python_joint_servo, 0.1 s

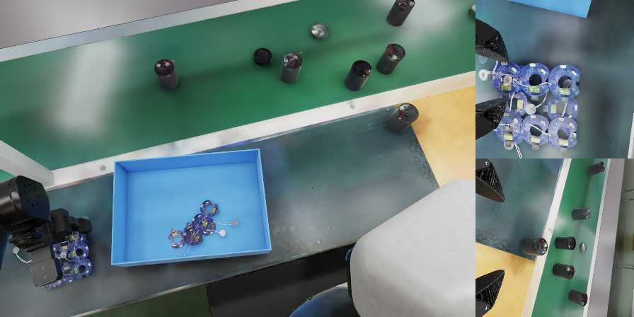R joints 32 -8 -60 -138 -1 44 77, 268 -451 218, 75 30 -59, 36 -93 -2, 92. L joints 102 112 76 -64 -79 -60 -5, 366 549 27, 0 3 -100, -10 100 3, 53. Camera 139 166 966, 33 -8 -94, -25 -97 0
right.servo_j([0.552, -0.134, -1.039, -2.409, -0.015, 0.762, 1.350])
right.gripper.move(0.092)
left.servo_j([1.773, 1.950, 1.331, -1.114, -1.381, -1.047, -0.087])
left.gripper.move(0.053)

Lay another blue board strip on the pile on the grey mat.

left.servo_j([1.791, 1.964, 1.324, -1.095, -1.386, -1.028, -0.075])
left.gripper.move(0.038)
